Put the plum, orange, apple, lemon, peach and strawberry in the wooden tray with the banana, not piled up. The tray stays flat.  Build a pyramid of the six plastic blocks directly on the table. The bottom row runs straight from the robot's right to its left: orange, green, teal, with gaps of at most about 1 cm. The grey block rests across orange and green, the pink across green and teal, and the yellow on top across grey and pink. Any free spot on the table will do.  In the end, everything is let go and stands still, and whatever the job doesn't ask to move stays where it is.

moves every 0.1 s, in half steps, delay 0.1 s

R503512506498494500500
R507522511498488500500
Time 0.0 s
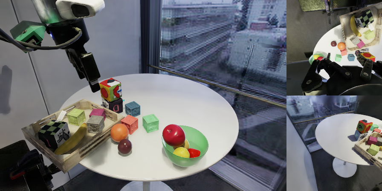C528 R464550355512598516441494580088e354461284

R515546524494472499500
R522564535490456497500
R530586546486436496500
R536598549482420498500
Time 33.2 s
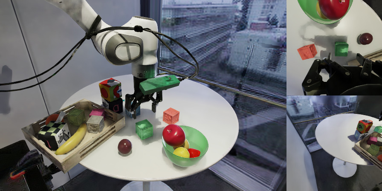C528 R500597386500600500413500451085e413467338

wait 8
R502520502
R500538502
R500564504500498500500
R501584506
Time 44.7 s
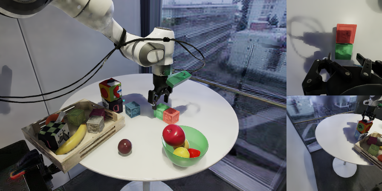C528 R518607421501600502429502430085e429491355

R360374490494524503500
R361380481492524503500
R383402471492520501500
R403422468492518501500
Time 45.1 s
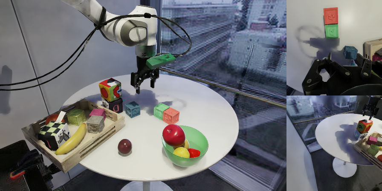C528 R499588426500600504422502437085e418476350

R434448465492512501500
R458464468490510501500
R479482471490508499500
R495492477490506499500
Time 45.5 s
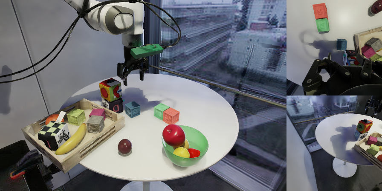C528 R488580425499600504420501440085e410468344

R502496480492504499500
R506498483492504497500
R508496485492504497500
R508494485492504497500
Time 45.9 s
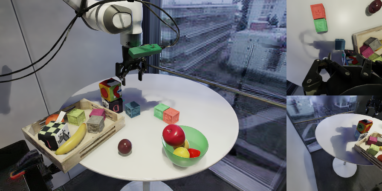C528 R487580423499600503419501441085e409468343

R507494489494502497500
R503496492
R502496498
hold
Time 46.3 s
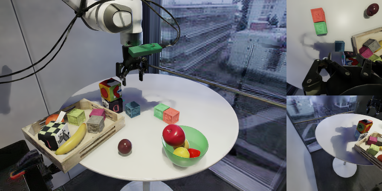C528 R488579422500600501418501442085e409467343

hold
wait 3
R502516502
R502532502
R502572502
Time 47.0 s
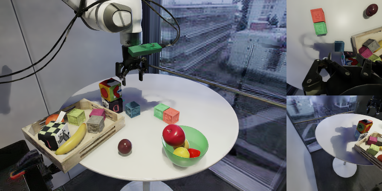C528 R487579421500600500418500442085e409467343

R502608502
R503634506
R503644508
R502634512
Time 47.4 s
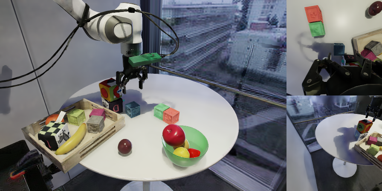C528 R487591420500600498418498442085e411471347

R502618514506500501500
R502596516508500501500
R504578517508500501500
R504558517510500501500
